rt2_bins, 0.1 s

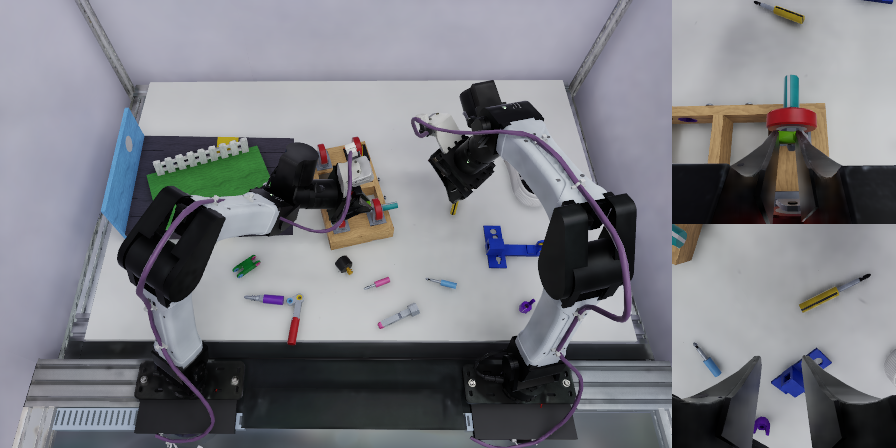R 351 -209 128, 22 26 -94, 70 -71 -3, 35. L 340 -28 97, 23 -91 -35, -97 -23 -3, 14. Camera -181 12 955, 48 2 -88, 1 -100 -2

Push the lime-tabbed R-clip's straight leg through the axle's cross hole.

0 127 132 126 134 122 139 150 128 128 128 128 128 128 255
